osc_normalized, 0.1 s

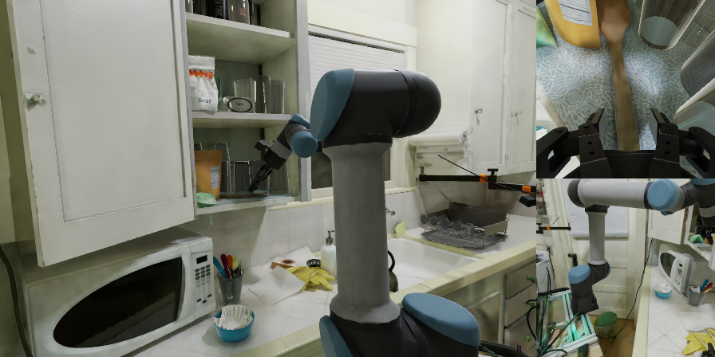R 532 -382 406, 64 2 -77, 17 -98 11, 45. Camera 93 556 526, 38 -92 -9, -93 -37 -3

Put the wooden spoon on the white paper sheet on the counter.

[0.009, -0.004, -0.014, 0.000, 0.000, 0.000, -0.06]
